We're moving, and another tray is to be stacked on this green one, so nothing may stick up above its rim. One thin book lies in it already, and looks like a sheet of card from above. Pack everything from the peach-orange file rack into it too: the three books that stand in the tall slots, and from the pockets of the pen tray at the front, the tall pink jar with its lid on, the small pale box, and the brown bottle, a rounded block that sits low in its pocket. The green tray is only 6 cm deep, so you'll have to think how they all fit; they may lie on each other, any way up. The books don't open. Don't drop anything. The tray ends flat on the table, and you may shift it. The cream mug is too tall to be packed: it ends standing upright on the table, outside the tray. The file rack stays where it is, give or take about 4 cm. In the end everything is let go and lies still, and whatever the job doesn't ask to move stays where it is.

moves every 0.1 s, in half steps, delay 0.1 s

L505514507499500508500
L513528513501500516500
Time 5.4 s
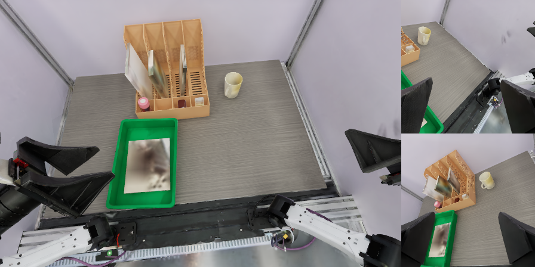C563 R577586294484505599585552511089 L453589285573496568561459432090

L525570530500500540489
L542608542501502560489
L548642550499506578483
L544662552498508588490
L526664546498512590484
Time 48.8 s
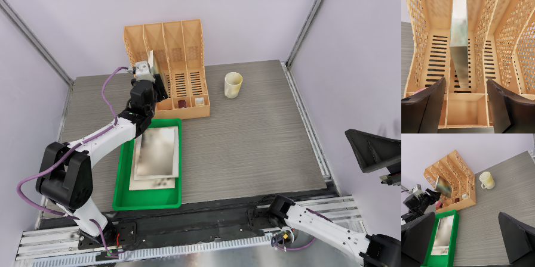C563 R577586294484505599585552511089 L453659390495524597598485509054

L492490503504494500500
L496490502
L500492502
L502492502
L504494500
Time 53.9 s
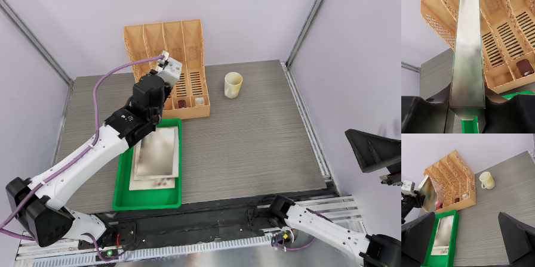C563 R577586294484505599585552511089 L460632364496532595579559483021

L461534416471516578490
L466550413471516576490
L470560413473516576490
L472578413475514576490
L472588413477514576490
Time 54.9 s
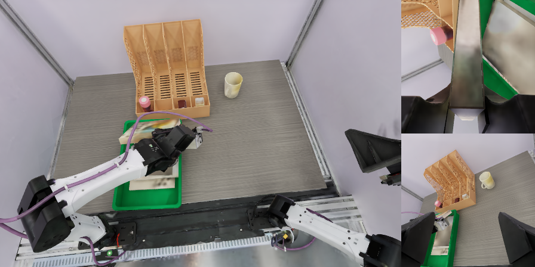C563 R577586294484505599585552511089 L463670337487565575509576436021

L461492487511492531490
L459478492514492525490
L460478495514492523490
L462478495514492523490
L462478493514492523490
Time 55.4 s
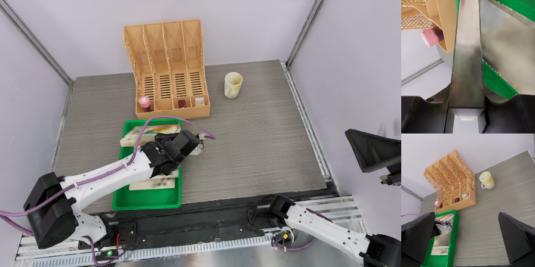C563 R577586294484505599585552511089 L462671336485565574506576435021

L464478495514492521490
L468478497513492517490
L476476500511494513490
L484474503511494507490
L488478503510496505490
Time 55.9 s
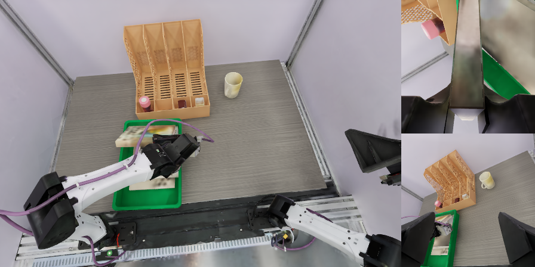C563 R577586294484505599585552511089 L458671335477561576500578438021

L494482501506498501490
L496488500
L500494500
hold
L502506500
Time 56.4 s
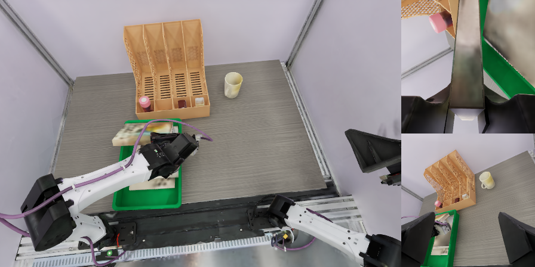C563 R577586294484505599585552511089 L457668335476558578501580440021

L502506500
L502506500
L502506500
L502506500
L502506500
L502506500
L502504500
L511508509505498494490
L523512516509498491490
L530534523511496489490
L534556529511496489490
L522570520504496496490
L509572509502496500490
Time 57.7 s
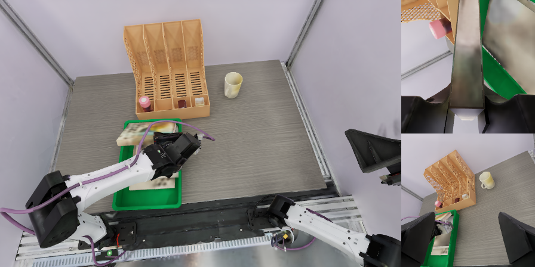C563 R577586294484505599585552511089 L460674338478558579503581441021

L500550502500496504490
L494534497500496504490
L498518500500496502515
L500512502502496500515
L500510498500500496519
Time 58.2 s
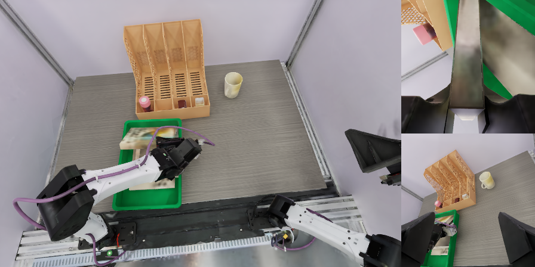C563 R577586294484505599585552511089 L459680337475558578500580440035

L503516492499504494506
L504524478493514487515
L507528468490522479512
L513530463485528471522
L523536464481534462514
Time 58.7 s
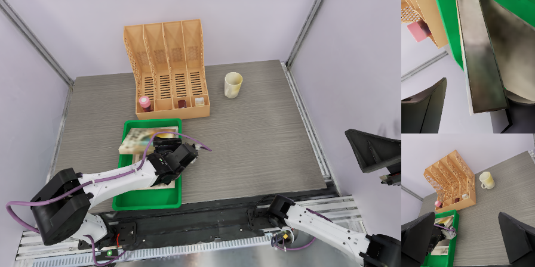C563 R577586294484505599585552511089 L455683332481560578497579438060

L533546469479534462512
L537554471477534462500
L540546479479528466500
L537538487483522470500
L534522497488514475500
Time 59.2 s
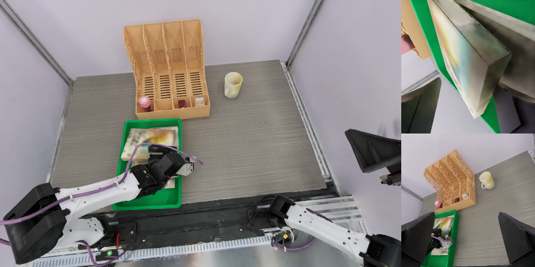C563 R577586294484505599585552511089 L456689327499568573497573432067

L530514501492510479500
L528510502494508481500
L524508502494506481500
L522508502493506483500
L520508502495504484500
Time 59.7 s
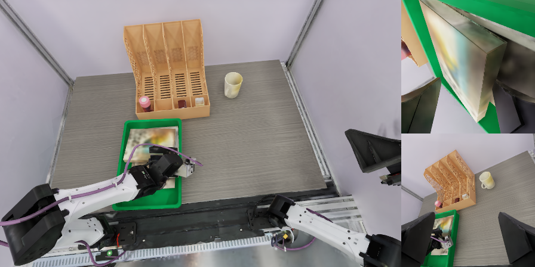C563 R577586294484505599585552511089 L457690327502569572497572431067

L520508500495504486500
L516506499497504490500
L512504499497502492500
L506502499
L502504498
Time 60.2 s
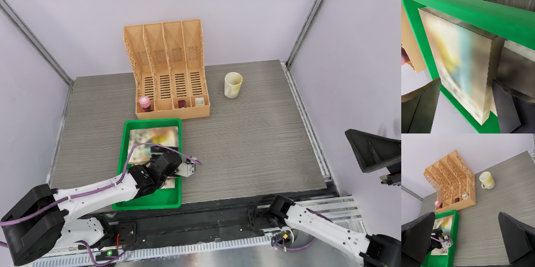C563 R577586294484505599585552511089 L460690327508570571500571430067

L500504498
L498504498
L498504496
L498504498
L498504498
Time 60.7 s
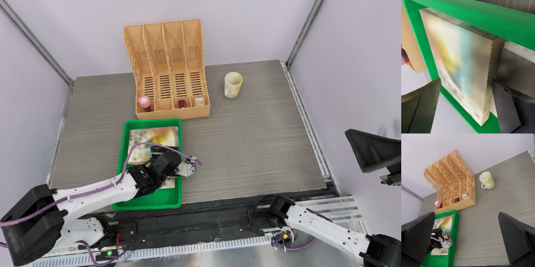C563 R577586294484505599585552511089 L460690327509570571501571430067

L498504498
L498504498
L498504498
L497500494
L497496490
L494480477
L493462465
L494426451
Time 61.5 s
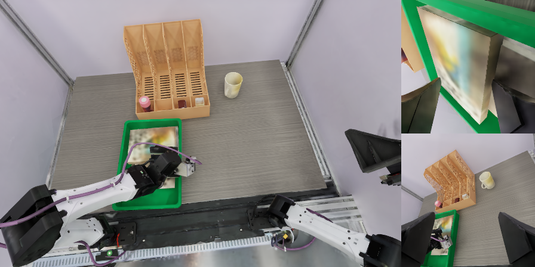C563 R577586294484505599585552511089 L459688324509571570502570429067

L495400443502498500500
L500406474503486488500
L504426504504472476500
L508470545501456462500
L516500574498446452500
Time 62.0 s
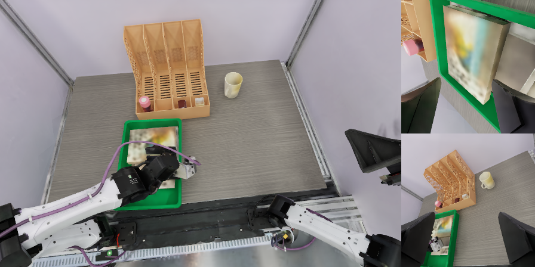C563 R577586294484505599585552511089 L462674321513568572515571431067

L527510601497440442495
L546506614498440432495
L557492626501440426488
L563484630501440422491
L561482632499440424487
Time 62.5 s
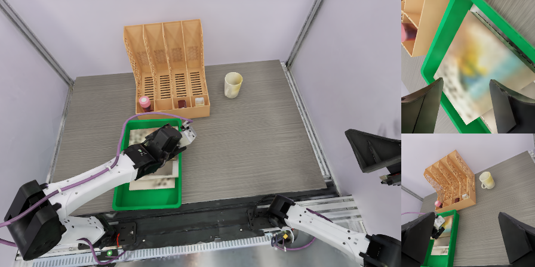C563 R577586294484505599585552511089 L464677341506568573562555444055

L557486629497440425492
L555488627496442431493
L549490623495442437500
L544494618495444445500
L540496616494444449500
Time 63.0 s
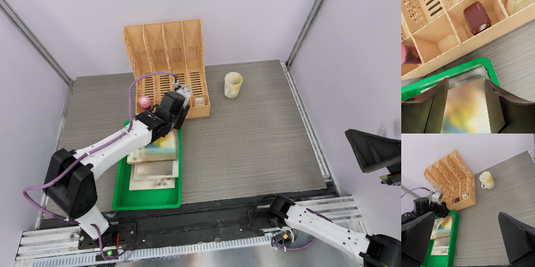C563 R577586294484505599585552511089 L473674368505566575594522474046

L535498609494444455500
L529498605494444459500
L519504578493454469500
L509508553492462479500
L494516520491476491500
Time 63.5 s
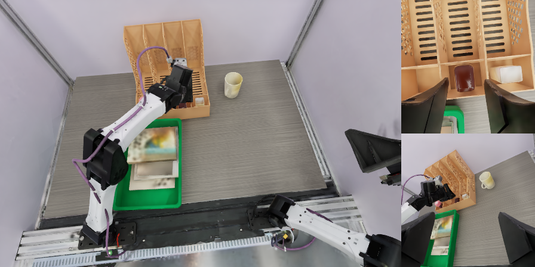C563 R577586294484505599585552511089 L480672389501565576600496503046

L490514503492484499500
L488514497496490504500
L490508501498494504500
L492506505500496504500
L492504505501496506500
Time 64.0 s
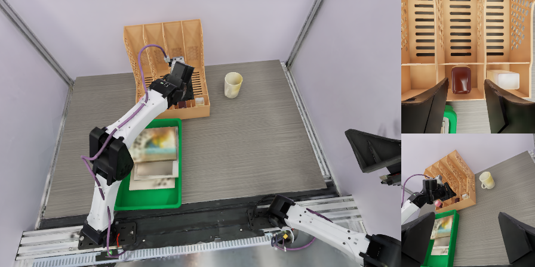C563 R577586294484505599585552511089 L480673389498568573599494509046

L493504505502496504500
L495504506
L498502504
hold
hold
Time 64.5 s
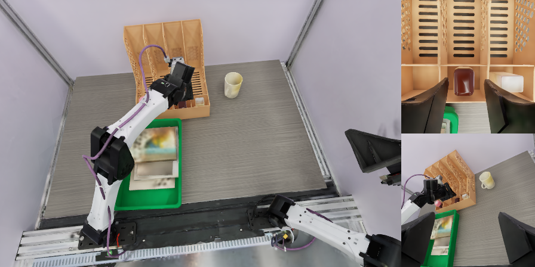C563 R577586294484505599585552511089 L479674389496568574599495510046

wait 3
L500504502498502502500
L498510502
L495524506496502504500
L493540505492502505500
L493556505489502507500
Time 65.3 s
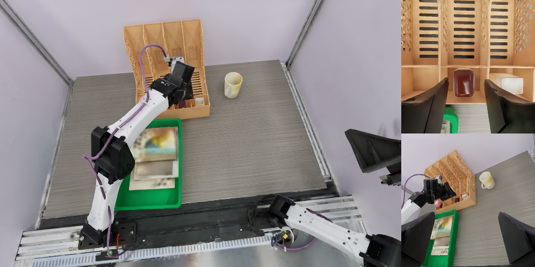C563 R577586294484505599585552511089 L478674390495568573599496511046

L496564502487502507500
L498564496487502507500
L501558494489502507500
L500546496492504505500
L502536496494504503500
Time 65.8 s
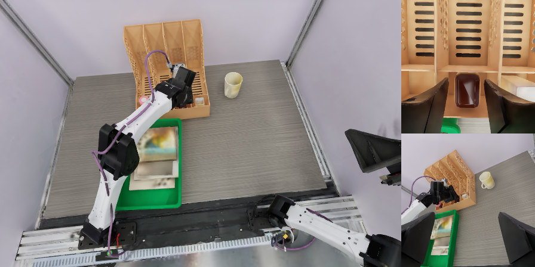C563 R577586294484505599585552511089 L477685391492572569599500512046

L502520496496504502500
L502508496
L502506496
L502506496
L502506496
L502506496
L502506496
L502506498
L502506498
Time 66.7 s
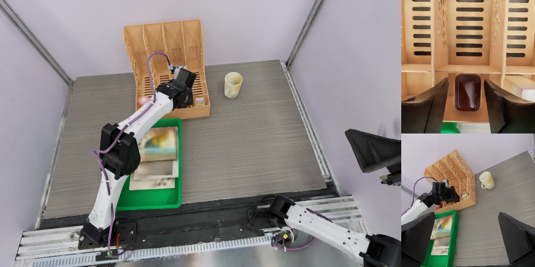C563 R577586294484505599585552511089 L477687390492573568599501511046

L502506498
L500506498
L500506498
L500504498
L498504498
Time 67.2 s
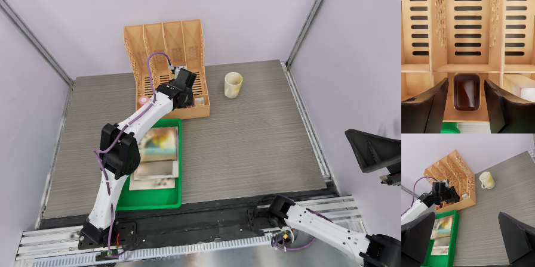C563 R577586294484505599585552511089 L478687390493573568600501510046

L498504498
L498504498
hold
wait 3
L500496502
L502498502502498500460
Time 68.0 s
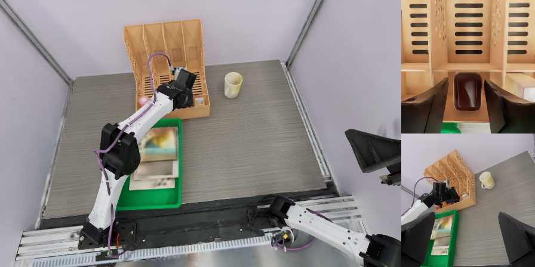C563 R577586294484505599585552511089 L478688390492574567600502510042

L502498500502498500460
L500498500502498500464
L500498500502500500464
L502486500502500500464
L500474500
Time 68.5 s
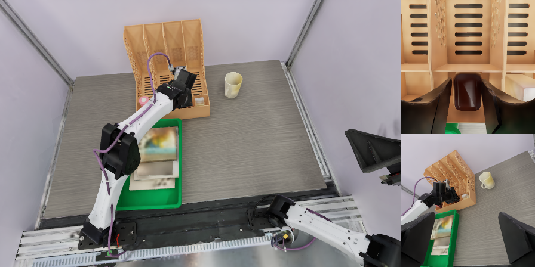C563 R577586294484505599585552511089 L478688390492573568600501510037

L500438496504498500490
L503402494506498501490
L503366492516500501490
L505346490524500502490
L502348478528498504490
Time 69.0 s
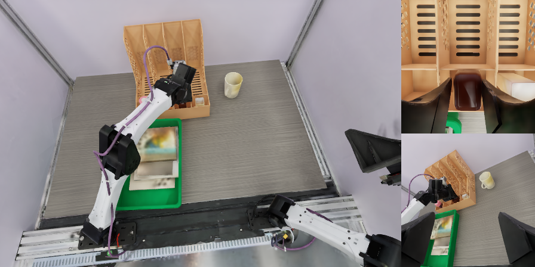C563 R577586294484505599585552511089 L477678390491572569599502510038

L500322476536498505490
L492322453527512508490
L478336432517526514490
L457386400494542524490
L446432379475556532490
